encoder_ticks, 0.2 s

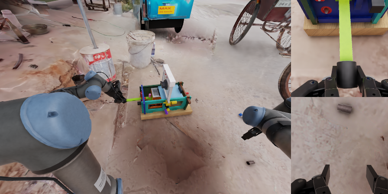R joints -107 -85 -121 -66 89 136, 348 -556 149, -4 -1 -100, -44 90 1, 59. L joints -71 -109 -103 -63 59 99, 607 226 119, 9 -51 -85, -99 -17 0, 31. Camera 94 4 750, 66 6 -75, 6 -100 -3
828,1083,673,1293,3062,3591,59,1237,803,876,1334,2720,3180,31

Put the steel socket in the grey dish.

735,1094,595,1373,3068,3589,60,1237,803,876,1334,2720,3180,0
